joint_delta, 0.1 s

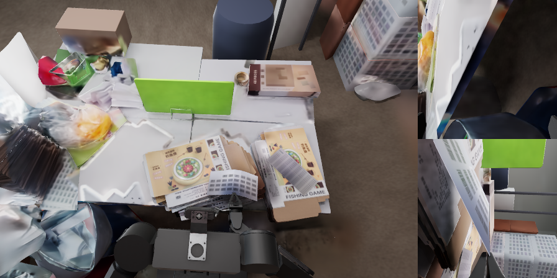R joints 10 35 46 -118 66 0 50, 308 -151 182, 99 4 -16, 16 -1 99, 1. L joints -55 -26 -4 98 -40 30 -5, 103 361 52, 89 18 -41, -31 -42 -85, 98. Camera -101 -35 1410, 51 2 -86, 5 -100 1

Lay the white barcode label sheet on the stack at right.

R500508468507465496511499 L496497500503499496496501
